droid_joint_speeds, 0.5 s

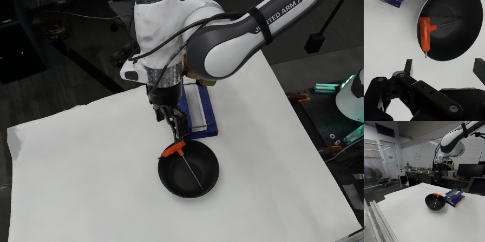R joints -3 25 5 -91 14 118 -22, 685 65 185, 2 25 -97, -30 92 23, 88. Camera 745 427 840, -13 -50 -86, -97 25 0

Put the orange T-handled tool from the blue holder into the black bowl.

[-0.01, 0.00, 0.01, 0.00, 0.00, 0.00, 0.00, 0.00]
